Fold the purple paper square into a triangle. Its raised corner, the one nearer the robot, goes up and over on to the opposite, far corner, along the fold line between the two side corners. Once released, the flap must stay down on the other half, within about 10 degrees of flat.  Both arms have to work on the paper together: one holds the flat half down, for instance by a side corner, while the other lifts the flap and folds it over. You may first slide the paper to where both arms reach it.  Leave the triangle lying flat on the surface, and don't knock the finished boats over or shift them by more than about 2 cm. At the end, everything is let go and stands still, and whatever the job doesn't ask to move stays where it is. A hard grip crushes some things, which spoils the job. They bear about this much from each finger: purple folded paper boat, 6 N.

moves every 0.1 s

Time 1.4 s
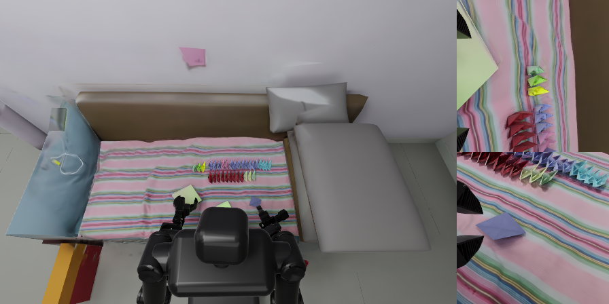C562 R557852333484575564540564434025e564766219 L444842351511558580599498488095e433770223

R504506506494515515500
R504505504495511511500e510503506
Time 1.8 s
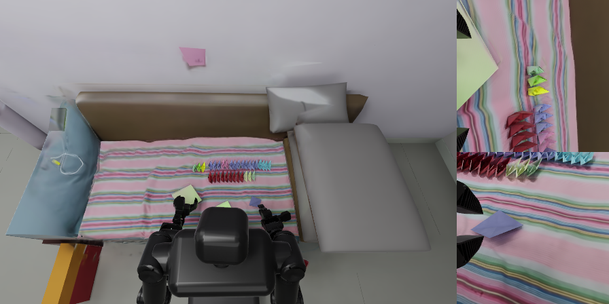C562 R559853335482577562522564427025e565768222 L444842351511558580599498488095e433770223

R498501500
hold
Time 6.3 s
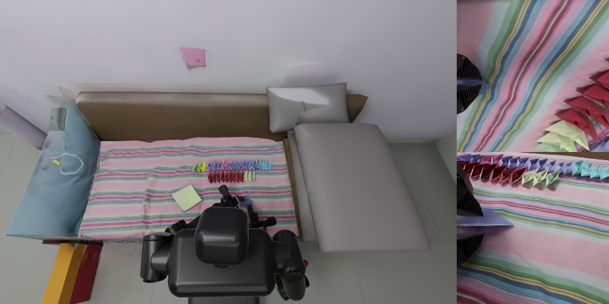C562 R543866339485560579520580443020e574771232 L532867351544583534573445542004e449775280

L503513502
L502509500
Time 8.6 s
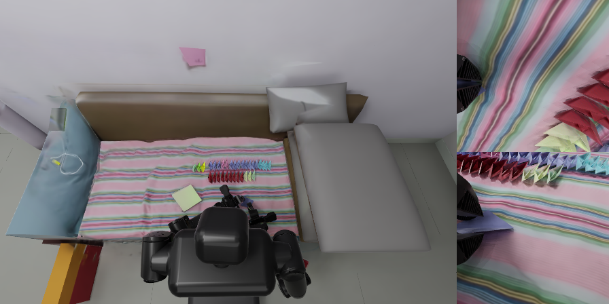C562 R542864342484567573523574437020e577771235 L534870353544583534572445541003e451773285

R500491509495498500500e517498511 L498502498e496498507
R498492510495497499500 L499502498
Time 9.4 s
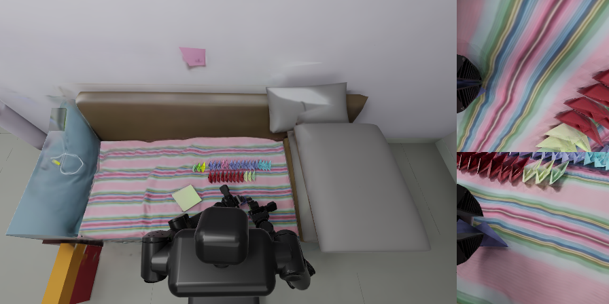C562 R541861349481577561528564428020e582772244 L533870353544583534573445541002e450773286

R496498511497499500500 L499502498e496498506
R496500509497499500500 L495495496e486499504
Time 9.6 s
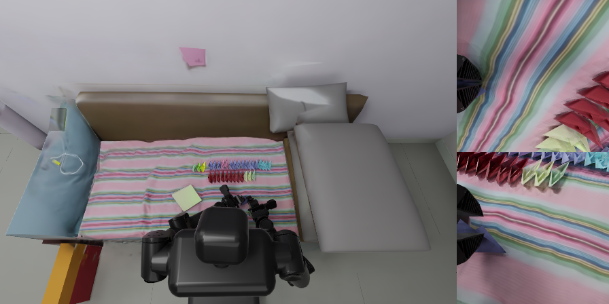C562 R541861351481578559529562427020e582772246 L533870352543584533573446542003e448772287

R495501507497499500500 L492488493
R494504508496498500500 L487480488
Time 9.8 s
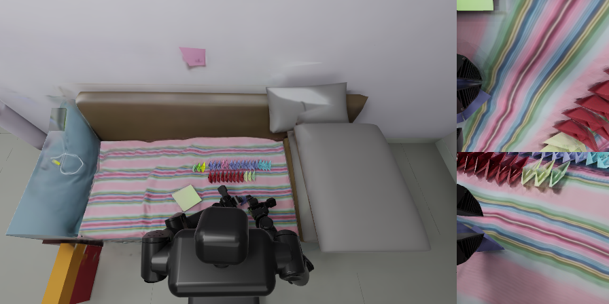C562 R541862353480580557530560426020e582773248 L529869350541585532575448542003e443773286

R493506510495498500500 L487472485
R494509511495498500500 L484471484501500497500
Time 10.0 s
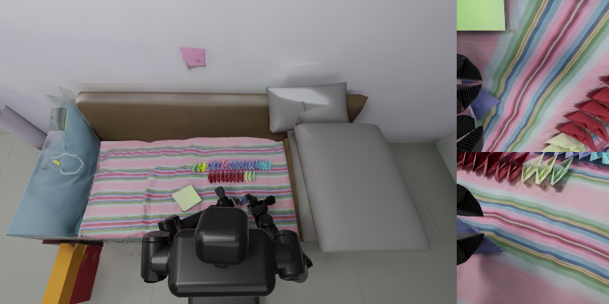C562 R540863355480582554531557424020e581774252 L524864346542585532575448542004e435774283

R494511510495498500500 L484471484502500497500
R496513506 L486476486
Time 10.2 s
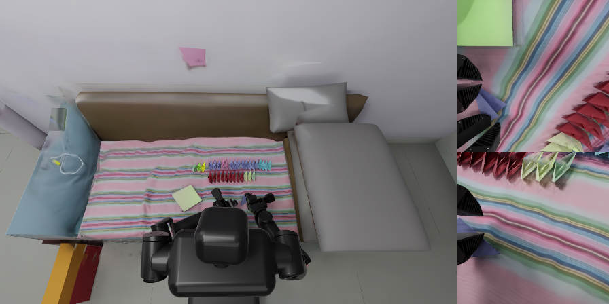C562 R539866357480584551532555423020e580774255 L519860342542585532574447541004e428773280

R496512504 L489481488
R497511500e500500508 L497487495
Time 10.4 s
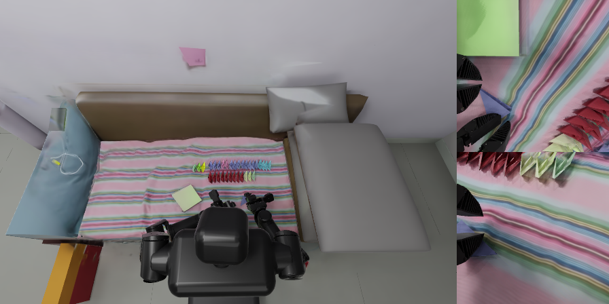C562 R539868357479584551532555423020e579774257 L516858339542585532574447541004e423773277

R498509499e502499507 L502492501
R499505499 L506493504
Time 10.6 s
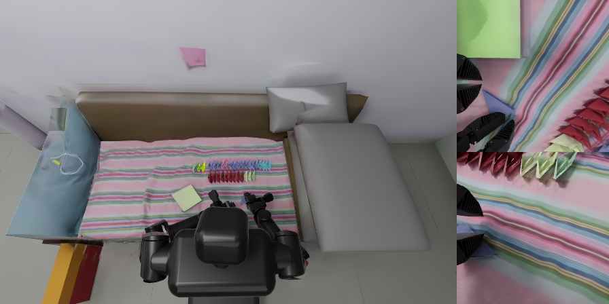C562 R538869358479583551532555423020e580774259 L516858339542585532574447541004e423773277

R500504497 L505494504
R501504496 L505494504
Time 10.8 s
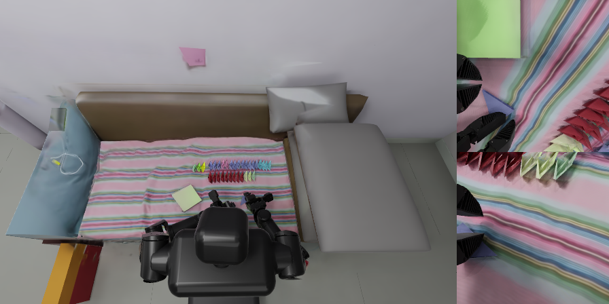C562 R538869358479583551532555423020e580774259 L516858339542585532574447541004e423773277

R501504496 L505494504
R501504496 L504495503
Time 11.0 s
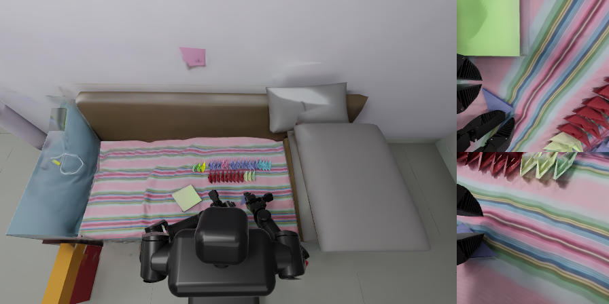C562 R538869358479583551532555423020e580774259 L517857339543584533574446541004e423773277

R501504496 L503496502
R501504496 L502497502
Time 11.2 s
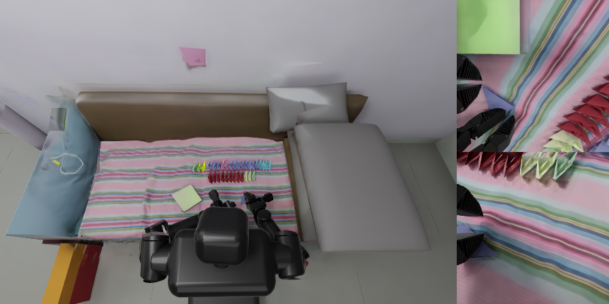C562 R538869358479583551532555423020e580774259 L517857340543584533574446541004e423773277

R501504496 L501499501
R501504495 L501499501
R501504495
R501504495
R501504495
R501504496
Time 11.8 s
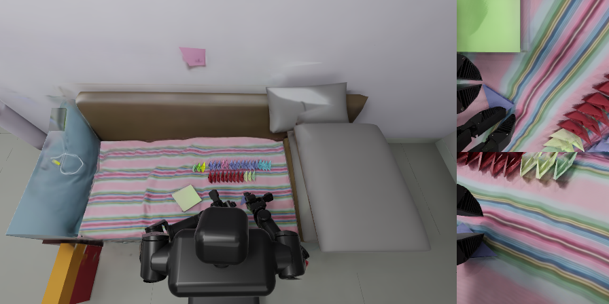C562 R538869358479583551532555423020e580774259 L517856340544584533573446541004e423773277

R501494494 L500500500500500500540
R502483493 L500500500499500500540
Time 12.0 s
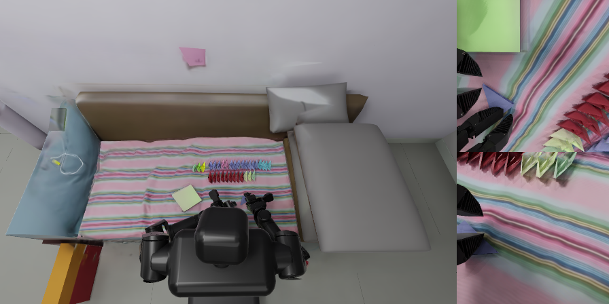C562 R538867357479584550533554422020e581774257 L517856340543584533573446541023e423773277

R504469486500500500540 L500500500499500500540
R508459481501500501540 L500500500500500500540
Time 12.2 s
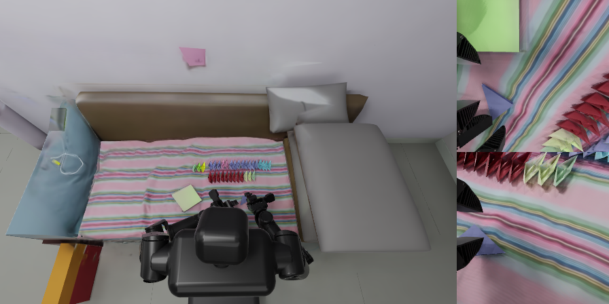C562 R540860354480584550533554423039e584772253 L517856340543584533573446541049e423773277

R509465476500500501540 L500501499500500500540
R509472476500501500540 L500501499500500500540
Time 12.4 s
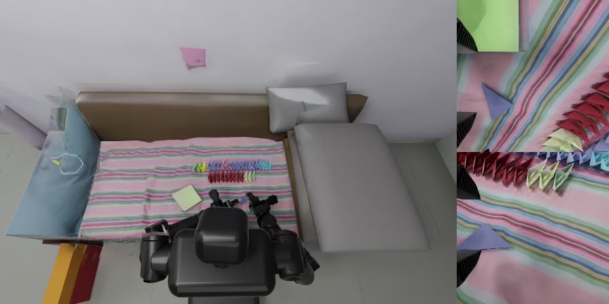C562 R542854349480584550532554422065e588770247 L517856340543584533573446541075e423773277

R504485486500500500535 L500501499500500500526
R501495495500500501524 L500501499500500500513
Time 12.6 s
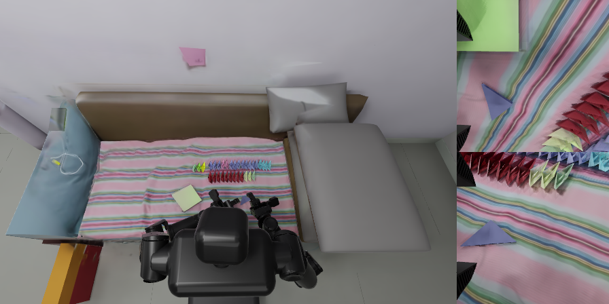C562 R542851346480584550533554422087e590769245 L517856340543584533573446541093e423773277

R501498500500500501511
hold
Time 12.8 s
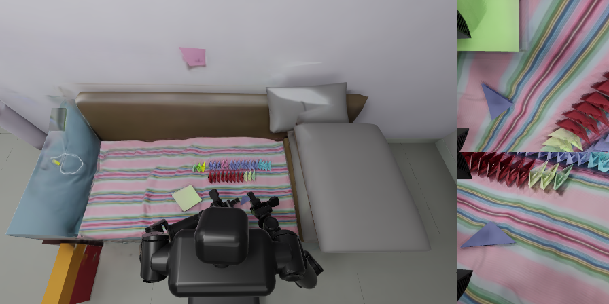C562 R543851347479584550532554422095e590769245 L517856340544584533573446541095e423773277

hold
hold
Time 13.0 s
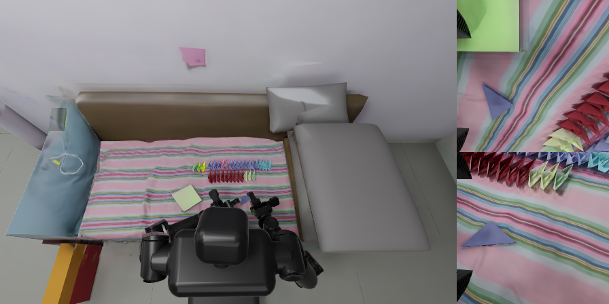C562 R543851347479584550532554423095e590769244 L517856340544584533573446541095e423773277

hold
hold
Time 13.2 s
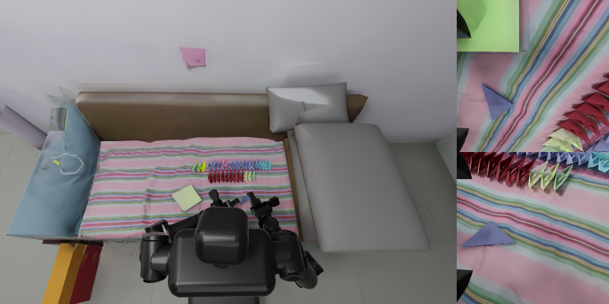C562 R543851346479584550532554422095e590769244 L517856340543584533573446541095e423773277

hold
hold
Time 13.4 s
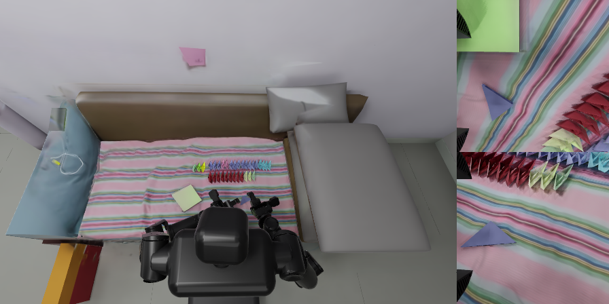C562 R543851346479584550532554422095e590769244 L517856340543584533573446541095e423773277

hold
hold
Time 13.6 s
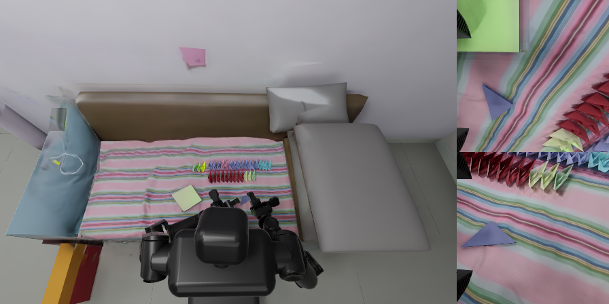C562 R543851346479584550532554422095e590769244 L517856340543584533573446541095e423773277

hold
hold
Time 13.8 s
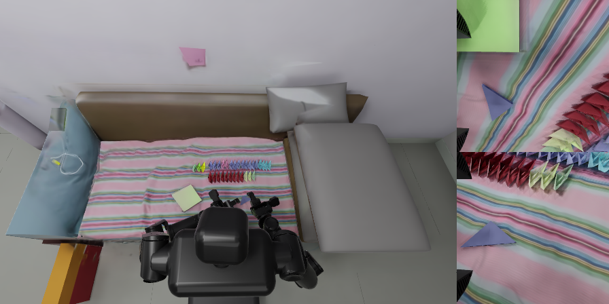C562 R543851346479584550532554422095e590769244 L517856340543584533573446541095e423773277

hold
hold
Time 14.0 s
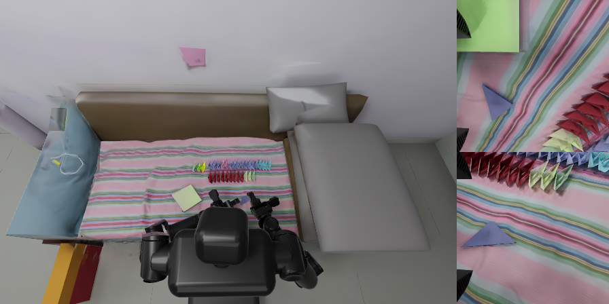C562 R543851346479584550532554422095e590769244 L517856340543584533573446541095e423773277

done
